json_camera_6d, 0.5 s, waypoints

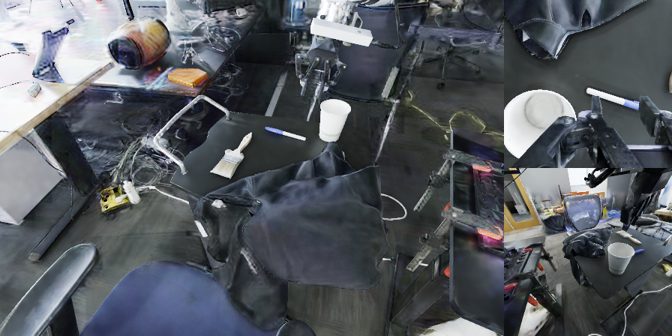R 165 -207 759, -19 85 50, -98 -20 -2, 42. Camera 547, -2 -72 -69
{"arm": {"position": [0.165, -0.207, 0.759], "rotation": [-0.081, 0.489, -0.868, -0.979, -0.203, -0.022], "gripper": 0.042}}

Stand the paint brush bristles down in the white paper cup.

{"arm": {"position": [0.046, -0.180, 0.776], "rotation": [-0.224, 0.259, -0.940, -0.952, -0.266, 0.154], "gripper": 0.042}}
